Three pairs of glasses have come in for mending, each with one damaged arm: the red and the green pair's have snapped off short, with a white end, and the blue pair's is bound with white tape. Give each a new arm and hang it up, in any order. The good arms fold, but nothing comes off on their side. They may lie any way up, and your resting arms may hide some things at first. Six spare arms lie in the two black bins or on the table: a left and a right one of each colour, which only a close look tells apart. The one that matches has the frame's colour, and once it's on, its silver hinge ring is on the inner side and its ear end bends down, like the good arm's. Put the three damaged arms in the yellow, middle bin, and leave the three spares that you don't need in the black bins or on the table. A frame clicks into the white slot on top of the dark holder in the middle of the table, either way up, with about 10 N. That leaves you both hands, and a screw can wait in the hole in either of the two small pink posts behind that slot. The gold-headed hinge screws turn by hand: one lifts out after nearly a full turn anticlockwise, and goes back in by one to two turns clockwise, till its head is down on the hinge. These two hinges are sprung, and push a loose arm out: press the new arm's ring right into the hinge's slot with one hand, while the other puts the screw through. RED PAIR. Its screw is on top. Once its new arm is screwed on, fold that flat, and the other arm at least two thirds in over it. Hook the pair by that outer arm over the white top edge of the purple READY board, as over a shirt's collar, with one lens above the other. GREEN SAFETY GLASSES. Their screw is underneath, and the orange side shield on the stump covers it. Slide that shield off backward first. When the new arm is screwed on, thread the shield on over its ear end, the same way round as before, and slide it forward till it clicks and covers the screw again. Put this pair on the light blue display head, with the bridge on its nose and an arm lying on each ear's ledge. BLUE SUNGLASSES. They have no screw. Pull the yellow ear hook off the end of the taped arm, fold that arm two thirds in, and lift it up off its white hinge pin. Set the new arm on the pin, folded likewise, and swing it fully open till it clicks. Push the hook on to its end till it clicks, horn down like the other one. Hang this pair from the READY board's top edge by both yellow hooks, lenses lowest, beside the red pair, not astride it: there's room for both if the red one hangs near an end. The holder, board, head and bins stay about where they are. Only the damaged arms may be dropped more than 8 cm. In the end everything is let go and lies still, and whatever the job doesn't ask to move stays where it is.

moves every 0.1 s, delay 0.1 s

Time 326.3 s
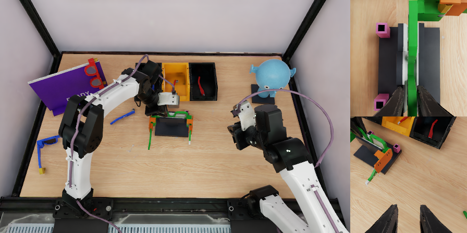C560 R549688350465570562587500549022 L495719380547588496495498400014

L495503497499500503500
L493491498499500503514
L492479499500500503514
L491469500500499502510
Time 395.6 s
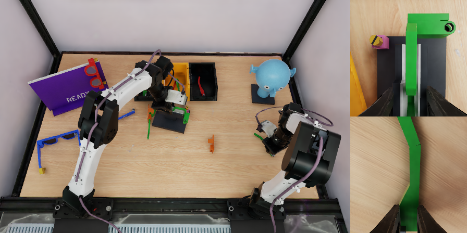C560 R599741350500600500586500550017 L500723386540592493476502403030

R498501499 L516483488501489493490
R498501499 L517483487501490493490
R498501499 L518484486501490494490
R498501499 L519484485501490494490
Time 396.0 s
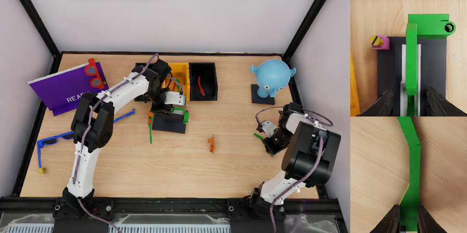C560 R599741350500600500586500550017 L499723384541591498489503401030

R498501499 L519484487501493494490
R498501499 L519484489501497494490
R498501499 L519484491502500494490
R498501499 L518484492502502494490
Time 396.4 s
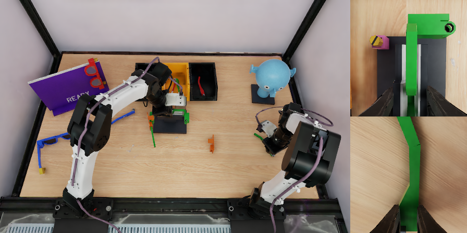C560 R599741350500600500586500550017 L499723383541591501498502400030

R498501499 L518484492502502493490
R498501499 L518484493502503493490
R498501499 L518484492502503493490
R498501499 L518484493502503494490
R498501499 L518484493502503494490
R498501499 L518484493502503493490
R498501499 L518484493502503493490
R497492499 L518484490502503493490
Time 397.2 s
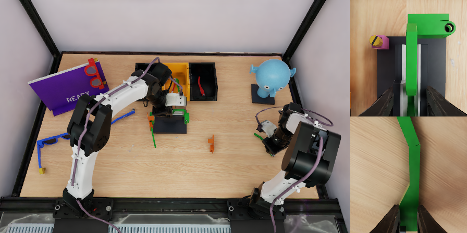C560 R599741350500600500586500550017 L499723383540591501499502400030

R497484499 L518484487502503494490
R498484499 L518484487502503494490
R499477500 L518484487502504494490
R501473503 L518484487502505494490
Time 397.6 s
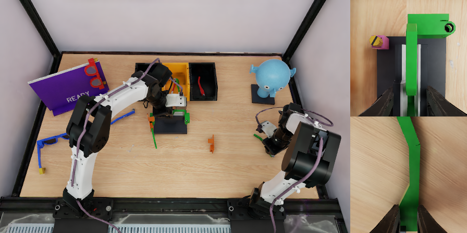C560 R598741349499600498586502550017 L500723382540591502501502400030

R501471505 L517484488502505494490
R502472506 L517484487502506494490
R501475504 L517485487502506494490
R501477503 L517485487502506494490
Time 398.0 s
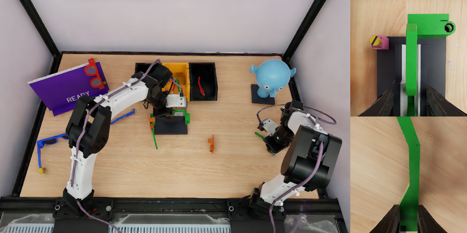C560 R598736349499600499586501550017 L500723381540591503502503400030

R501477504 L517485487501506494490
R501477504 L517485487501506494490
R501478505 L517485486501506494490
R501481504 L517485486501506494490
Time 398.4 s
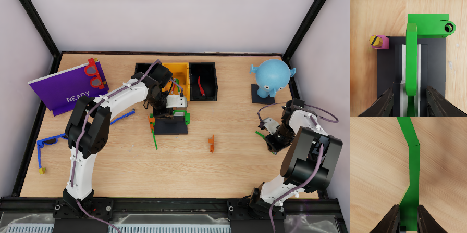C560 R598733349499600498586502550017 L500723381540591504502504400030

R501483504 L517485487501506494490
R501485504 L517485487500506494490
R501485505 L516485487500506494490
R502485506503500499490 L516485487500506494490
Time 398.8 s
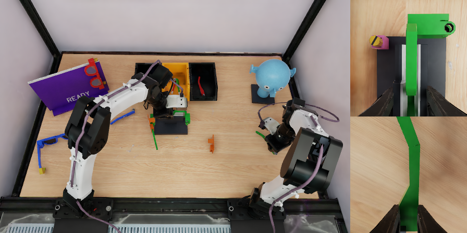C560 R598733348499600497586503550017 L500723381540591504502504400030

R502486506503500499490 L516485487500506494490
R502488506503500499490 L516485487500506494490
R501493503 L516485487500506494490
R500498500 L516485487500506494490
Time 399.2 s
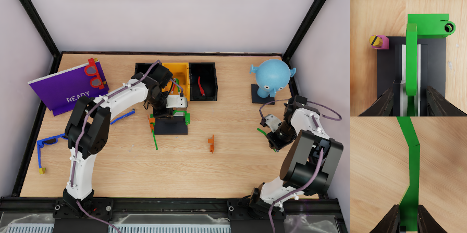C560 R598729350500600500586500550017 L500723381540591504502504400030

L516485487500506494490
L516485487500506494490
L516485487500506494490
L516485487500506494490
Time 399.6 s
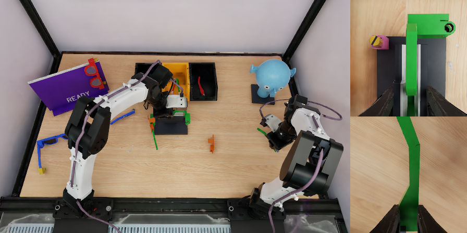C560 R598729350499600500586501550017 L500723381540591504502504400030

R479489509507496506490 L509492493500503497490
R458478517513492512490 L502498499500501499490
R439466524519488517490 L502498499500501499526
R428461528522486521490 L502498498500501499526
R426460528522486523490 L502498496499501499521
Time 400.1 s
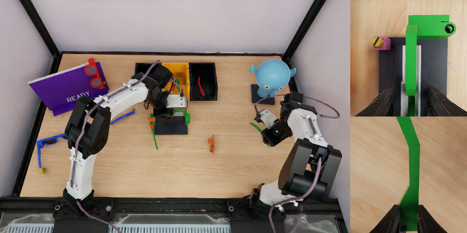C560 R588723354490599512582501557017 L501723381541591505502504400044

R426462528521487524490 L500498498
R426461528522487524490 L491484499
R426459532524487524490 L484471499
R427456535526487524490 L480458498
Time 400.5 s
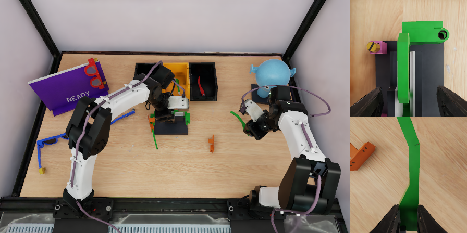C560 R567713360468591526572506569017 L501723380540591504501504400055

R427454537526487525490 L479445498500498498500
R427453538527487525490 L490429501499485488500
R427451538527487525490 L501421498495473481500
R426449538528487525490 L512417495491461473500
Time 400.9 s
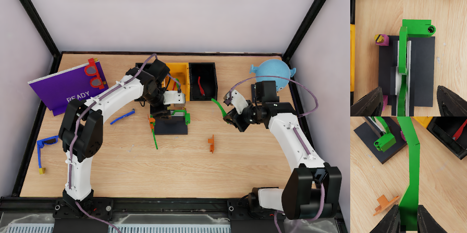C560 R546702368446576538561504579017 L498712379543590505507502400055

R426448537528487525490 L518418495488454469500
R447462530522491519490 L522422497486449467500
R469475522515495513490 L524425498484447465500
R487484515510498508490 L527426500484447464487
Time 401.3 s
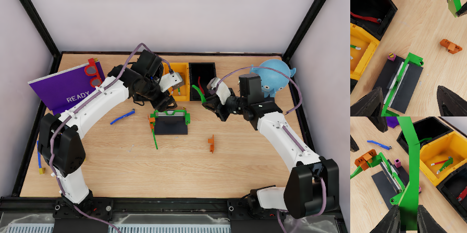C560 R527690377429554544552498586017 L503686376562576522550483415055

R493491509507499505490 L524426504485445465487
R495495507505498504490 L521447514489455473490
R495497506504498503490 L518469522493467481500
R496499505504499502490 L509483526498478488500
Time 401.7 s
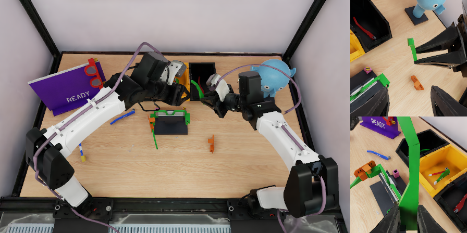C560 R526688378427550546551497586017 L512672372568565535570459441042

R498501503503499501490 L504487525501485493500
L501488521503490496500
R500502499 L501488518505493497500
R500502499 L501487516506495498500
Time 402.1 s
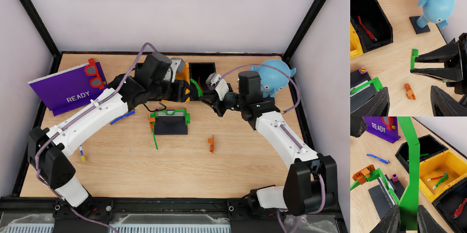C560 R525687379425548547551495586017 L513672375566563541574452453042

R500502499 L501487516506496498500
R501502499 L501488513505497498500
R501502499 L501490510504498499500
L499495505
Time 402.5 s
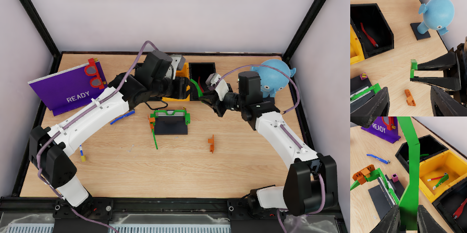C560 R525688379425547547551495586017 L514669378566560545575453453042

L499498502
L499501500
L499502499
L499502499
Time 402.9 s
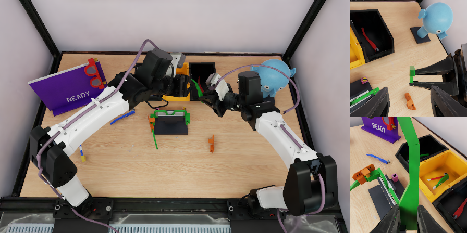C560 R525688379425548547550495586017 L514668379566559546575453453042

L499502499
L500502499
L500502498
L500502498
L500502499
hold
L500502499
L500502499
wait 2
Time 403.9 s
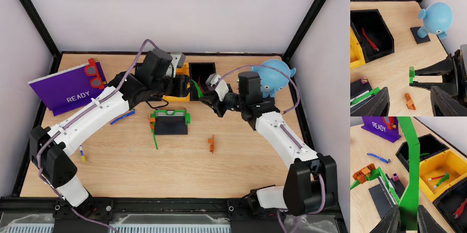C560 R525688379425548546550495586017 L514668379566559546575453453042

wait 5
L507505504501500499500
L513509507
L515510509501499498500
L515509511
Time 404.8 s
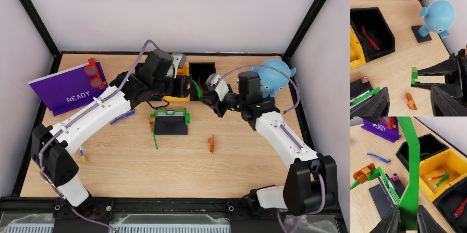C560 R525688379425548546550495586017 L515671380565561546576454453042

L515504509502499497500
L514500508503499497500
L511497506503499497500
L510495507503498496500
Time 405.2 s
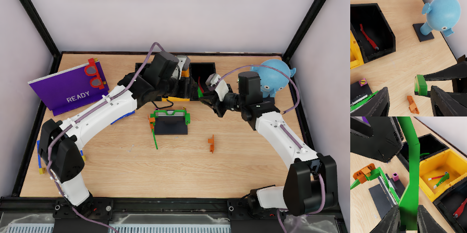C560 R525688379425548546550495586017 L518676382565562545576454453042

L509493507503498496500
L510493508503498496500
L511495508503498497500
L510495507503498497500
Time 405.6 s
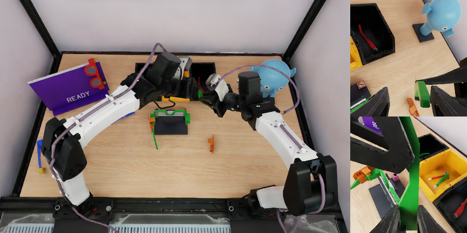C560 R525688379425548546550495586017 L519677383565561545575454453042

L508492506503498497500
L506490504503498496500
L505489504503498496500
L505489503503498496500
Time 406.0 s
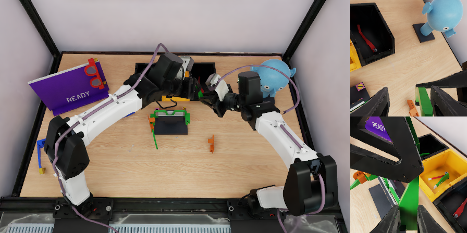C560 R525688379425548546550495586017 L520678384565561545575454453042

L504490503502498497500
L504492502502498497500
L503493502501498498500
L501496502
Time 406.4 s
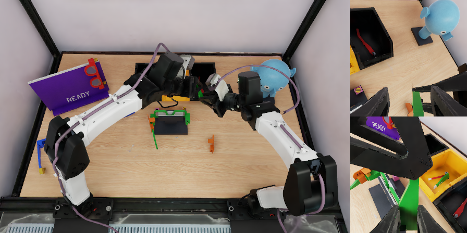C560 R525688379425548546550495586017 L521676384566559547575454453042

L500498501500499499460
L499500500500500500460
L499501500500500500474
L499502500500500501495
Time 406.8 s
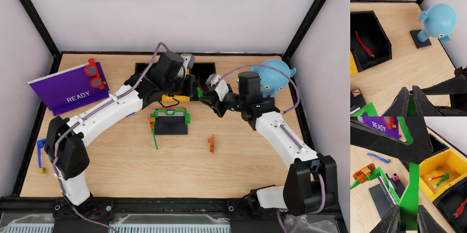C560 R525688379425548546550495586017 L522675385566558548575453453005

L499502500500500501495
L499502500500500501495
L499502500
L499502500
L499502500
L499502500
L499502500
L499502500
hold
L499502500
L499502500
L499502500
hold
hold
hold
hold
hold
L499502500
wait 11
R500500500500500500516
R500500500500500500516
R500500500500500500515
L502500499
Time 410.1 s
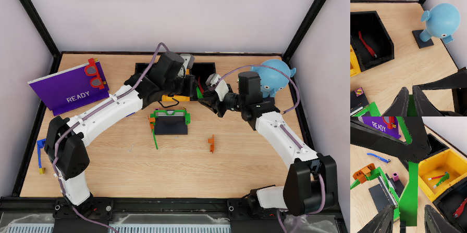C560 R525688379426548546550495586032 L521676385565559549576455454005

L503498498499502498495
L503498498499502497495
L503498498499502497495
L504498498499502498495
R511493493 L504498498
R523485486499501500500 L503498498
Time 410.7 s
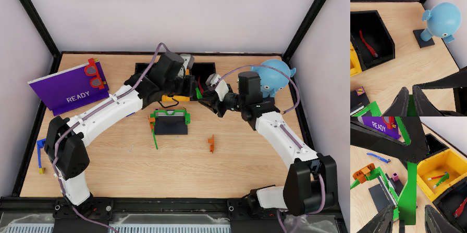C560 R525688379426548546550495586032 L521676385564559548576455454005

R518489495487506499500 L495516485509509511495
R508497508475510498500 L487533470518517525495
R496503511476507498500 L482547460525524537495
R495510507481505498500 L482540456531530542495
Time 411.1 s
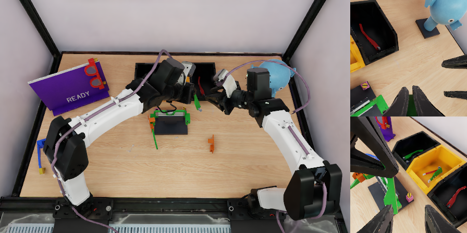C560 R531683380429552548556501583032 L520686380562565544576466445005

R498514495487503499500 L483528463535533542495
R499507495492501499500 L481528470535534544495
R490513511480509497500 L480530474534535545495
R481522525467516493500 L480532476532535547495
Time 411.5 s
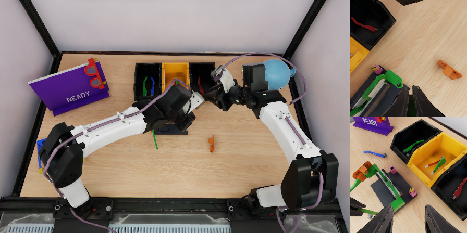C560 R530686381432558544560510580032 L518699366550575543556510418005

R473534535457525488500 L479531476530536547495
R474547532452531483500 L478529478529537548495
R480559518452536477500 L478529480527538549495
R485564509454539472500 L477530482526538550495
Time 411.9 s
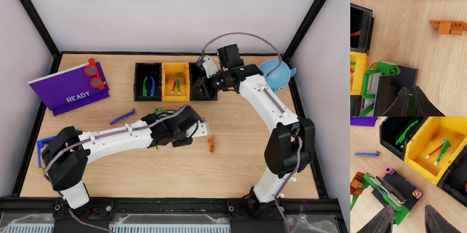C560 R520693393445578531574528561032 L515709357537580547511547412005

R490569497459541466495 L477531484525539552495
R494571488463541461495 L476533485524539553495
R503566482472534464500 L477529487522539554495
R510557480479527470500 L478525489522539554495
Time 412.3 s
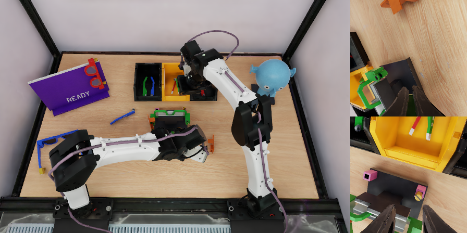C560 R510712397476596512595520523028 L513718350523582553456557431005

R518535481487518479500 L482520493521540554495
R517513489493512487500 L484517496520540555495
R513500496498507492500 L489514501519540556495
R510498499499504495500 L494510505519540556495
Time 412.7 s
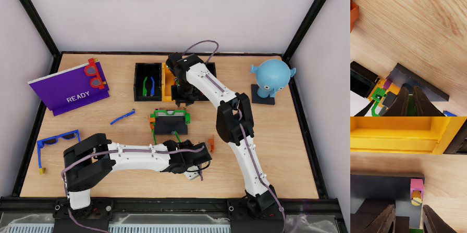C560 R510724393495600501600504506027 L511727345510579560413536466005

R509501498498502495500 L497500507516529541495
R508502498498502496500 L497490508512518526495
R506502498498501497500 L495485507509508515495
R504504497498501497500 L495485507508504510495
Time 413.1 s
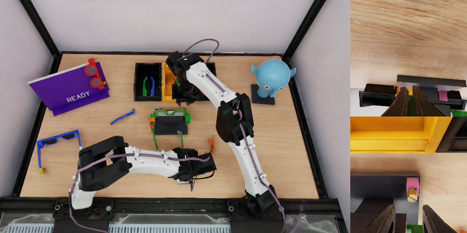C560 R511722393498600502600502503027 L510732345501575566400506495005

R503504498 L496486506507502507495
R501503500 L496487505506501506495
L496489504505500505495
L497492503504500503495
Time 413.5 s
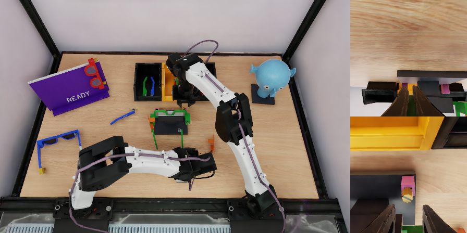C560 R512724392501600500600499503027 L510730347499573568400501498005

L497496501502499502495
L497499500
hold
hold
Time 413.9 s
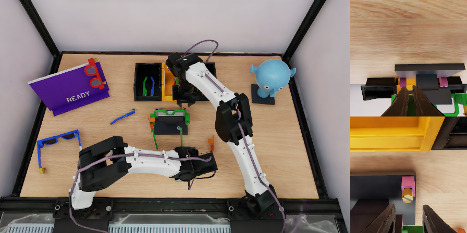C560 R512724392501600500600499503027 L509728347497571570400498498005

hold
L502500500
L502500500
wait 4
R500504500
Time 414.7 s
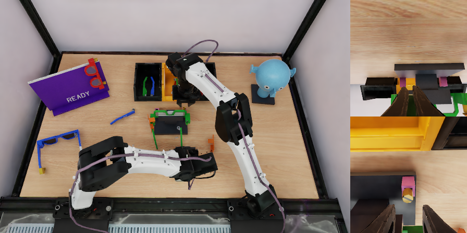C560 R512724392501600500600499503027 L509728347497571571400498498005

R500508500500499501500
R500511499
R500513498
R500512498
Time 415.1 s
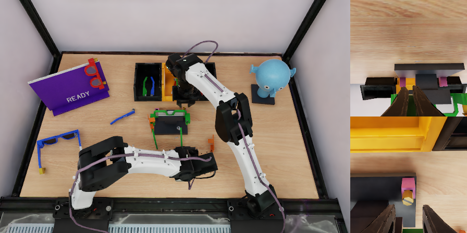C560 R513725392501600499600499503027 L509728347497571571400498497005

R499510500
R499511499
R500510499
R500507499
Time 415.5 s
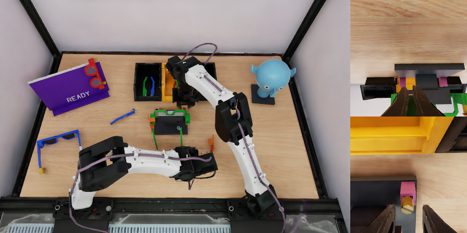C560 R513728392501600499600499503027 L509728347497571571400499497005

R500503499
hold
R500501498
R501501498
